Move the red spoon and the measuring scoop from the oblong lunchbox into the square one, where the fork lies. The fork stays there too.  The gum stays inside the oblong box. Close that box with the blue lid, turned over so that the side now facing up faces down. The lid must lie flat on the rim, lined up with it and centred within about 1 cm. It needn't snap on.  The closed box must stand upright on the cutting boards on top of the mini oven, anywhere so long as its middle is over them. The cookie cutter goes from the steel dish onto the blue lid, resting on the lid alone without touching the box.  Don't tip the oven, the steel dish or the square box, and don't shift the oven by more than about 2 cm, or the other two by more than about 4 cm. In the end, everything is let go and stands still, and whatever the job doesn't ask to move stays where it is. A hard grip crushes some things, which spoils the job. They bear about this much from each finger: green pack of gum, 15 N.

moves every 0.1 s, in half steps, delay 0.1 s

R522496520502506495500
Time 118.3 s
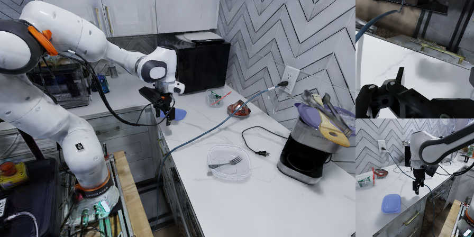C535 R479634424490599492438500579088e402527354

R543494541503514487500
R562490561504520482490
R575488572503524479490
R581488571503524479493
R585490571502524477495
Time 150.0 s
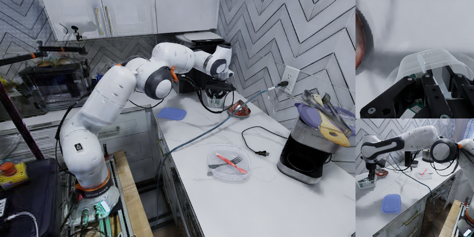C535 R555645493497599511403494525021e471565402

R510504506
R506500504
hold
R498496496
R496498496
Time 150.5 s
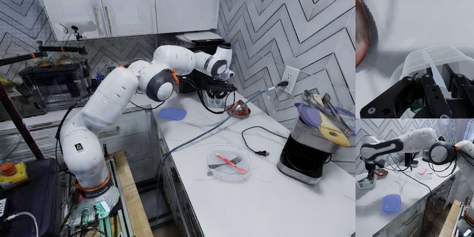C535 R557646494498599512403495524021e472568403

R493498495
R493498495
R494498496
R496498497
R496498497
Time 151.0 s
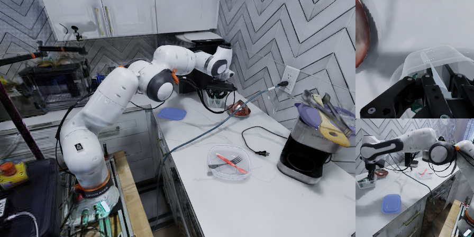C535 R556646494497599511403495524021e472568403

hold
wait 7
R497498499500500500479
R497500499500500500479
R497500499500500500482
R497504499500500500491
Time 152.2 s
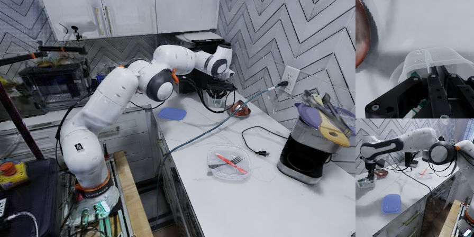C535 R556645494498599511403495524004e472567403

R496508497
R496508497
R497508499
R497508499
R499508498
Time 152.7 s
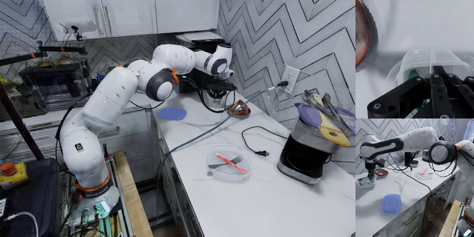C535 R556645494498599511403495524003e471567402

R499508498
R500508500
R499492498
R498476496
R497458495501500497497
R496440496504502496497
R491410496509502491497
R487388496512502487497
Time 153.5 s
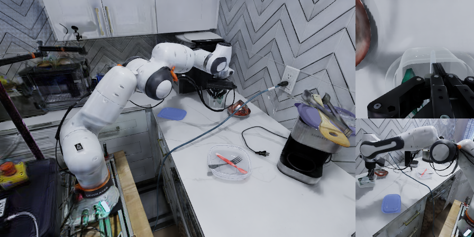C535 R555640493499599512403496524003e469563401

R485380496515502486497
R482382496516502487497
R485418496513502491497
R490452498511502495497
R496478502508502498497
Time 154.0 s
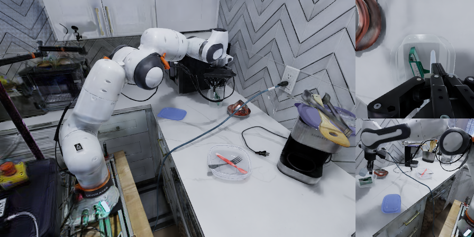C535 R553623492506598516403502523003e464553396

R502490508508502498497
R504492512508502498497
R505488513508502498497
R503484510506502499497
R503486505
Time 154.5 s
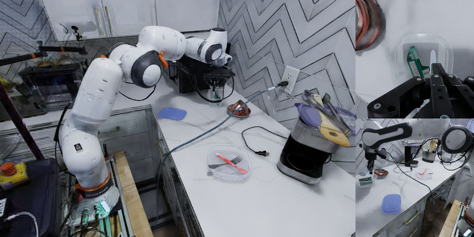C535 R553623492507598519403502524003e463551395

R502490504
R501496502
hold
hold
hold
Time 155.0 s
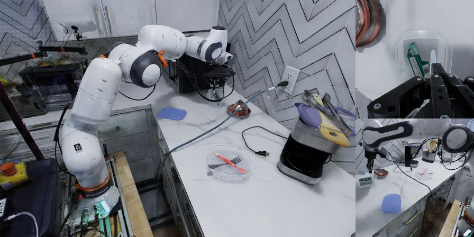C535 R553622493507598520403502524003e462550394

hold
R499498476499512503498
R498492452499524503498
R497486423499536503498
R493478403499542503498
R490478409497538504498
R485478404497540504498
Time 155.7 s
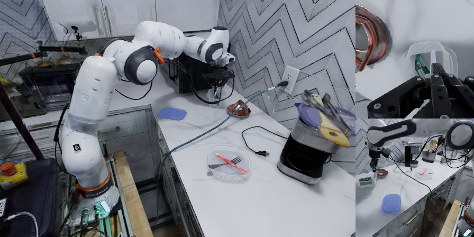C535 R554620482508598518409500542003e459546390

R484478403496542502498
R484484416498536501498
R484486412498538501498
R484488407499542503498
R487490417499538503498
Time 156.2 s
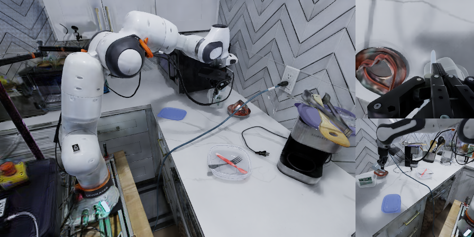C535 R553617467511598515422499562003e451538383

R489490411499540503498
R487492408499542503498
R489494420499536503498
R489494416499538503498
R490496413499540503498
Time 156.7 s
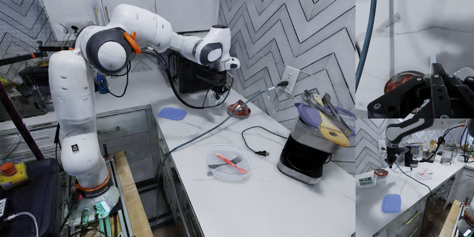C535 R551617451511599511439498579003e445533377

R491496424500536500498
R491498420500538500498
R490498413498542501498
R491498424498536501498
R494498418498538501498
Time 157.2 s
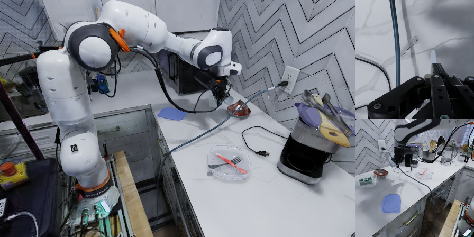C535 R550618436511599508461497592002e439530373

R494498413498540501498
R496498421497536499498
R496500417497538499498
R496502412496540500498
R498502420496536500498
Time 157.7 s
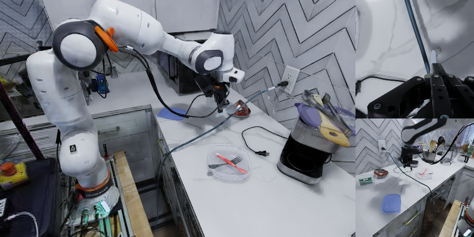C535 R549620422510599506484496599002e435528369

R499502413496536500498
R499502409494540501498
R499500418493534499498
R499500413493536499498
R497500410493540499498
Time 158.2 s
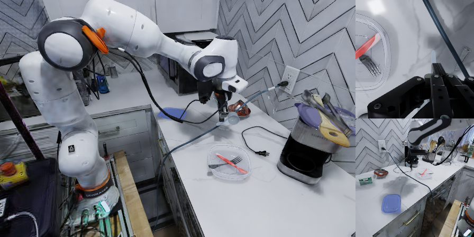C535 R548622407508600503508496600002e432527366

R500500420495536498498
R499500413494538501498
R499502409494540501498
R499502418494534501498
R500516420494534501498
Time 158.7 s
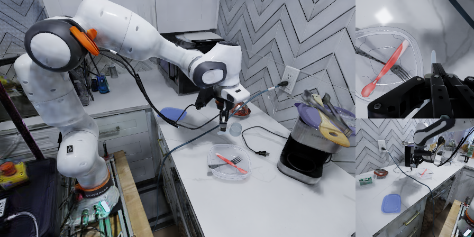C535 R547624392507600500532498595002e430527363

R498530420494534501498
R500536424494532501498
R502548445493522499498
R505552466495512498498
R510552484495506498498
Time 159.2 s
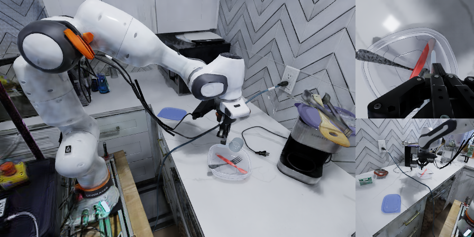C535 R545632381505600499548499588002e430527362

R512548489495502498498
R516536492495502498498
R516530492495500498498
R518522491495500498498
R516520492495500498498
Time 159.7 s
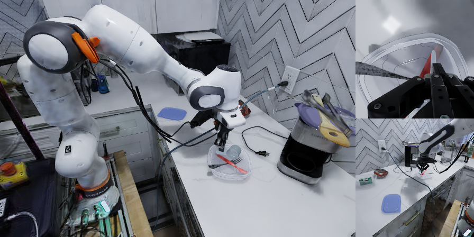C535 R545640381505600499549498587002e432527363

R516518492495500498498
R516518492495500498498
R518518491
R518514491
R519508493
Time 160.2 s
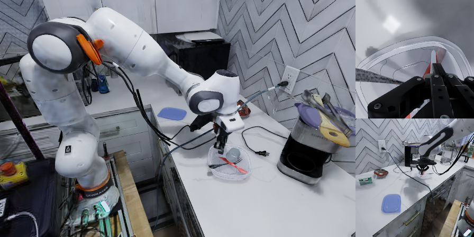C535 R545644381505600499549498587002e433527363

R519504493
R516500492
R516500492
R516500492
R517500494
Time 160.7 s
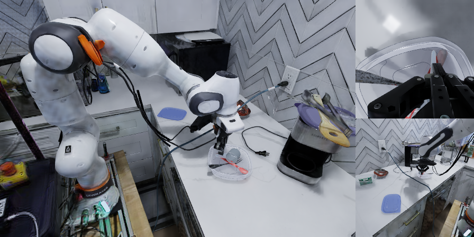C535 R545644380506600498549499587002e434528363

R515500495
R513500498
R509500500
R504500503
hold
